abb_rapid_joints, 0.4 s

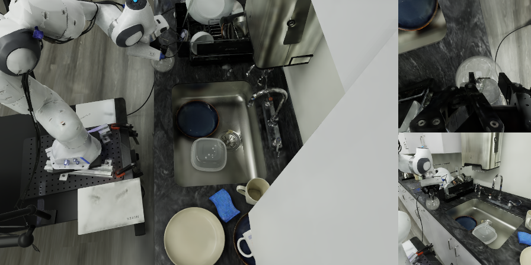R joints 34 -11 2 -144 9 143 -36, 385 300 159, 8 17 -98, -90 43 0, 39. Camera 394 -605 1152, 10 44 -89, 98 -20 1
MoveAbsJ [34.3,-11.2,2.0,-144.3,9.0,142.8,-36.2], vmax, fine, tool0;
g_MoveTo 38.5;

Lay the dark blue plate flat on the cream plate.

MoveAbsJ [31.8,-16.5,1.4,-143.0,6.5,134.9,-28.7], vmax, fine, tool0;
g_MoveTo 38.2;
